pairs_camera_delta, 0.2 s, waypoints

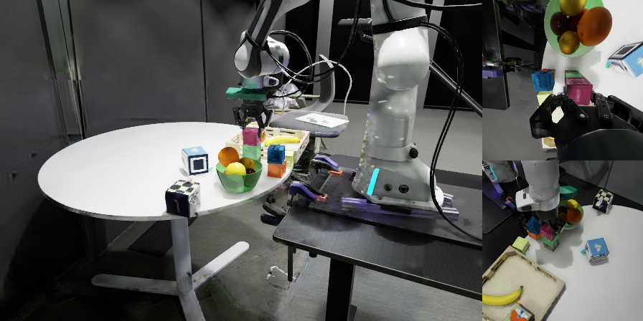R 39 -93 1220, 0 92 38, -94 -13 32, 55. Camera 511, 0 -93 -37

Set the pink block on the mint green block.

position x=+0 y=-3 z=-3 rotation rx=-0.4 ry=+0.1 rz=-0.3 grip=+33
